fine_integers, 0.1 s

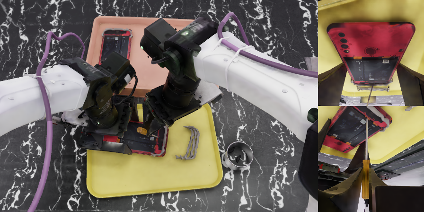R 238 10 105, -14 21 -97, -83 -56 0, 10. L 255 65 16, -2 -10 -99, 99 -14 -1, 81. Camera -6 -7 710, 44 0 -90, 1 -100 0
23772,971,10450,-26533,14077,3418,1045,25500,6529,1610,23262,20128,-1307,8127

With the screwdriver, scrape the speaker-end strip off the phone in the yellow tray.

23378,-219,10037,-26607,14113,3489,0,25402,6626,1314,23309,20176,-1271,6226
